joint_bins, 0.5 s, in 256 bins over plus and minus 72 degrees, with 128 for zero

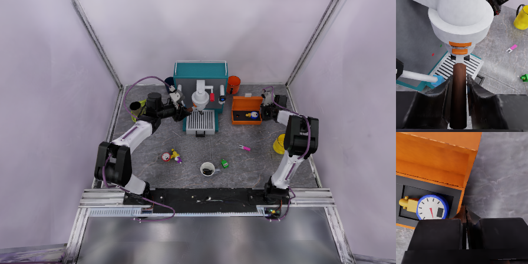R joints -10 112 67 -3 -16 -18, 468 -343 25, 67 17 -72, 24 -97 0, 0. L joints -14 87 57 8 44 15, 382 91 198, 47 -84 -28, -87 -50 3, 22. Camera -171 29 951, 50 1 -87, 0 -100 -1

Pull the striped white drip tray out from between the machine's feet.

124 109 122 114 125 125 0 128 128 128 128 128 128 0
